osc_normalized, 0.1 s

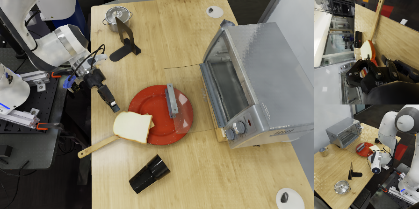R 432 -95 48, 54 -71 -45, -27 35 -90, 49. Camera 580 -418 747, 1 44 -90, 100 -2 0

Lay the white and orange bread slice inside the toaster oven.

[0.022, -0.025, -0.010, 0.000, 0.000, 0.000, -0.41]
